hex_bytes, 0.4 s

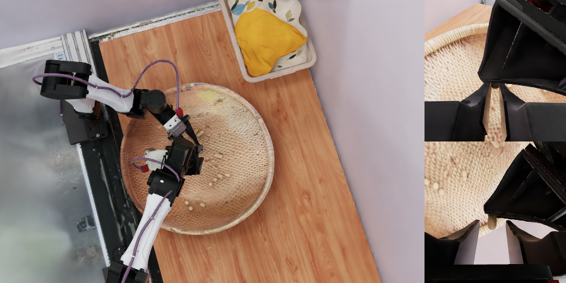R -20 1304 168, 18 88 45, -4 -45 89, 36. L -23 1318 184, 70 2 -71, -71 -1 -70, 12. Camera 1493, 2 99 16, 100 -2 0

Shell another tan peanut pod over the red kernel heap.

8037FC80C7FD8177FAE8E800800800800800800EA2
